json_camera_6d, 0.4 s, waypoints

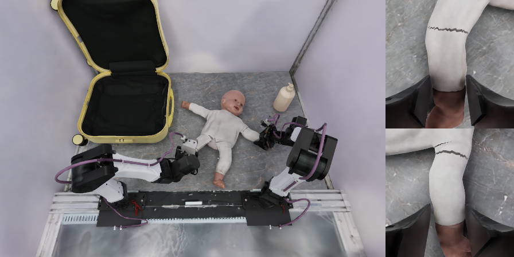R 317 47 1019, -68 -15 71, 57 -71 40, 49. L -17 144 961, 30 -32 90, 93 30 -21, 45. Camera 937, -1 -50 -86
{"right": {"position": [0.317, 0.047, 1.019], "rotation": [-0.449, -0.684, -0.575, 0.574, -0.714, 0.401], "gripper": 0.049}, "left": {"position": [-0.017, 0.144, 0.961], "rotation": [0.197, -0.898, -0.392, 0.932, 0.296, -0.209], "gripper": 0.045}}

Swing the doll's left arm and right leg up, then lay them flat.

{"right": {"position": [0.323, 0.057, 1.006], "rotation": [-0.552, -0.758, -0.348, 0.613, -0.652, 0.446], "gripper": 0.026}, "left": {"position": [-0.030, 0.151, 0.957], "rotation": [0.281, -0.916, -0.285, 0.928, 0.335, -0.162], "gripper": 0.029}}
